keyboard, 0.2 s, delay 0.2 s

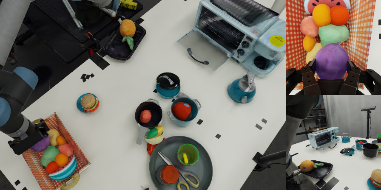R -408 869 250, 1 100 0, -77 0 -63, 58. Camera 971, 0 89 46, 100 0 0

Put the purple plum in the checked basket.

> x40
